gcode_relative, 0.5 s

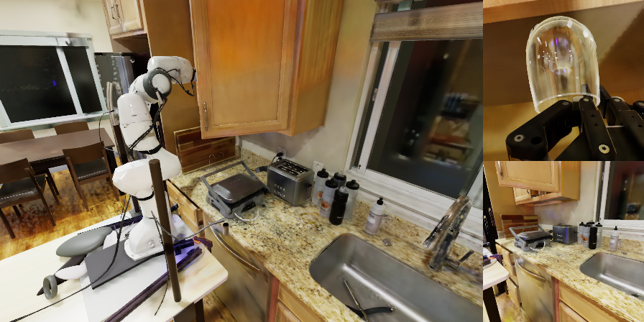R 718 183 841, 66 1 -75, 10 99 11, 9. Camera -226 -831 1089, 58 69 -44, 76 -65 0

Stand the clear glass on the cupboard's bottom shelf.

G91 G1 X0.5 Y-0.6 Z0.6 A-0.2 B0.0 C-0.1 S0.0
